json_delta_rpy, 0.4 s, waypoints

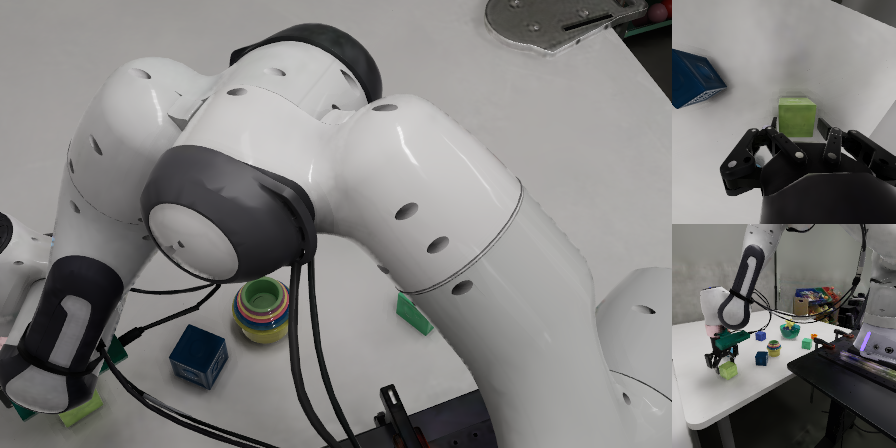R 427 439 35, 0 0 -100, -25 97 0, 74. Camera -180 300 1135, 53 -21 -82, -37 -93 0

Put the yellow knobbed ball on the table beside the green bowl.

{"arm": {"position": {"x": -7.5, "y": -7.3, "z": 7.3}, "rotation": {"roll": -0.9, "pitch": 0.9, "yaw": 0.1}}}
